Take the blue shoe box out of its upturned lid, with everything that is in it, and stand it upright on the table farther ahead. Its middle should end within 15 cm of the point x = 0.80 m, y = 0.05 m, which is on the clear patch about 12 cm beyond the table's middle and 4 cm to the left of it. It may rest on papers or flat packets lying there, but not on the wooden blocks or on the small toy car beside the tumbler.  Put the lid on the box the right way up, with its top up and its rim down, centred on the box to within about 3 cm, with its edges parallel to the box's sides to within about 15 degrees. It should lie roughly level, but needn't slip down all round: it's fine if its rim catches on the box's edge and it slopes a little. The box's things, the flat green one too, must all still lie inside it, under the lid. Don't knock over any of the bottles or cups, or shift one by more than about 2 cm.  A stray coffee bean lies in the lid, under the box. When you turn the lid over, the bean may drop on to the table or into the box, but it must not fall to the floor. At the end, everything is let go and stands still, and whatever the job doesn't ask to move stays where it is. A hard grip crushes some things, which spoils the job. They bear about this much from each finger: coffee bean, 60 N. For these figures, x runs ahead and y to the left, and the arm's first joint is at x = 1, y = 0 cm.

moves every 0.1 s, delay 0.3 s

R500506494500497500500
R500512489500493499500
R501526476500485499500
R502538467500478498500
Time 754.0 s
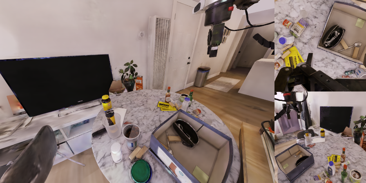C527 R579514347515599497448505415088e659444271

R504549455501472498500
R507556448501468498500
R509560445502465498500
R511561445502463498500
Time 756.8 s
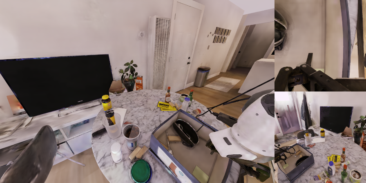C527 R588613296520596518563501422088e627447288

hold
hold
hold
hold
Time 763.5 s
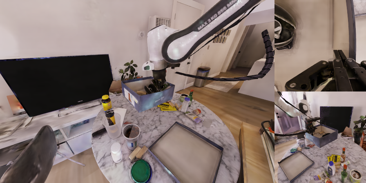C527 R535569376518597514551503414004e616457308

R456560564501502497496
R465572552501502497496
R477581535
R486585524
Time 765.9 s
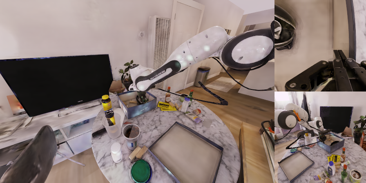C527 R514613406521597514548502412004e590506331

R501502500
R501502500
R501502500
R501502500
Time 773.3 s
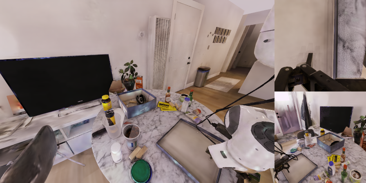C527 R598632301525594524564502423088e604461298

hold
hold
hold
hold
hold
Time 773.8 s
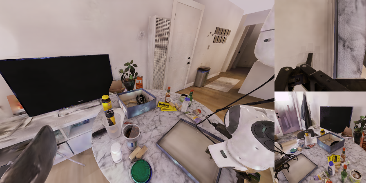C527 R598631301525594523564502423088e605461298

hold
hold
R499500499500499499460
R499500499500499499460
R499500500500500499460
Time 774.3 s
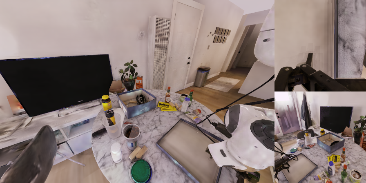C527 R598631301525594523563502423088e605461298

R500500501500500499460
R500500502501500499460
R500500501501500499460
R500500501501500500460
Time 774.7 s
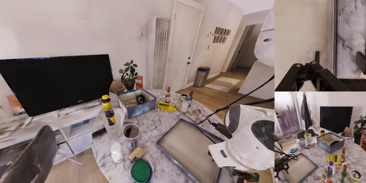C527 R598631301525594523564502423062e605461298

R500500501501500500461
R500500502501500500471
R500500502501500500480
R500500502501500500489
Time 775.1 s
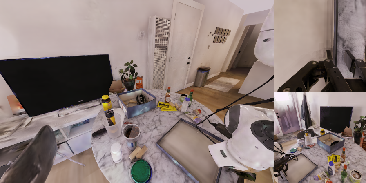C527 R598631301525594522564501423024e605461298

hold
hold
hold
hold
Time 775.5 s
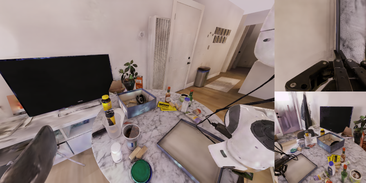C527 R598631301525594523564502423003e605460298

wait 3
R500494500
R500487500
R500472499
R502458497
R503447497
R505440499
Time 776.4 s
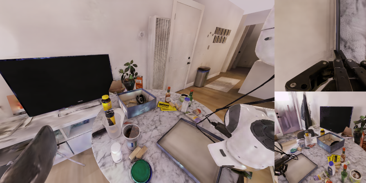C527 R598630302525594524563502423003e607459297

R506446501
R507455502
R507471502
R506483502
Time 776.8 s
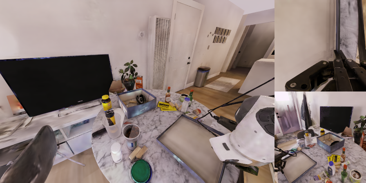C527 R596620301527594523563501422003e618452292

R504492500
R503496499
R501498499
hold
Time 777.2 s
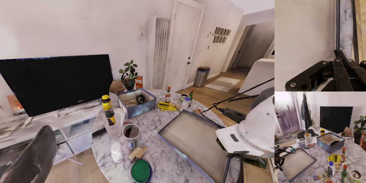C527 R598610301525594524563503423003e634445285

hold
hold
hold
hold
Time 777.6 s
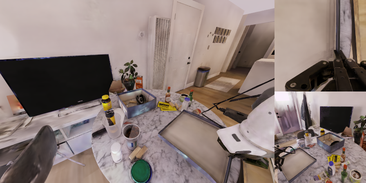C527 R598610301525594524564502423003e635445284

hold
hold
hold
hold
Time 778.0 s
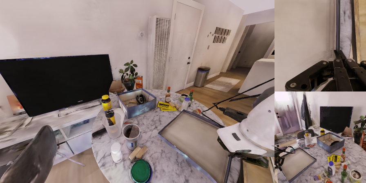C527 R598609301525594523564502423003e636445284

R499491500
R499482500
R494461506
R489444511
R474438526502500501497
R461439540501501502497
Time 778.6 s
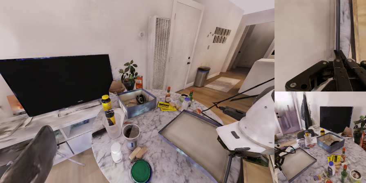C527 R598607301526594522563501422003e640445282

R449455554501502502497
R442472562500504500497
R439489569499505498497
R437501574499505496497
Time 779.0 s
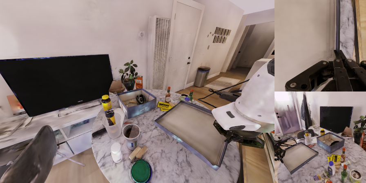C527 R591591309525594524563503422003e654444278

R434510577500504495497
R433514579501504495497
R432516579501503495497
R432516580501503495497
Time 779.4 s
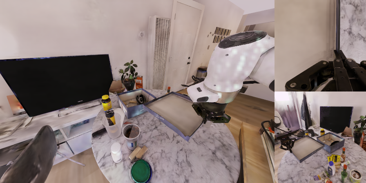C527 R575582326522595521559504419003e647444282

R431516581501503495497
R431516580501504495497
R431518578501505495497
R431520576500505495497
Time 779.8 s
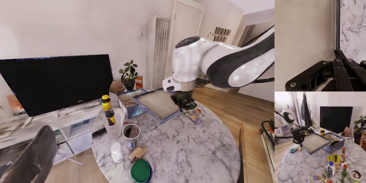C527 R557582347523595520556504417003e629448293

R432522574500505496497
R433524573500505496497
R436528571500504496497
R438531568500504496497
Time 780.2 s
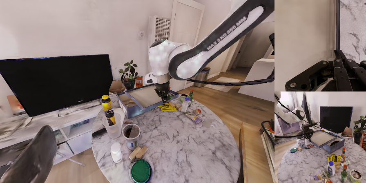C527 R540581368525595520553504415003e613457304

R452542552500503496497
R465552537500503497497
R478555521500502497497
R487552512501501497497
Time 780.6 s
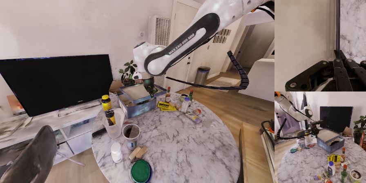C527 R524582387526595519550504413003e600472314

R492543507501501497497
R494536506501501497497
R495532505
R495530505
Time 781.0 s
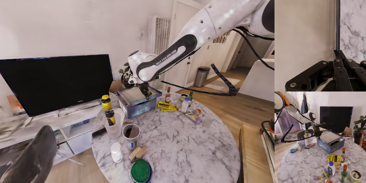C527 R518592393527595517549502413003e593483320

R496527504
R497525504
R497523504
R497522504
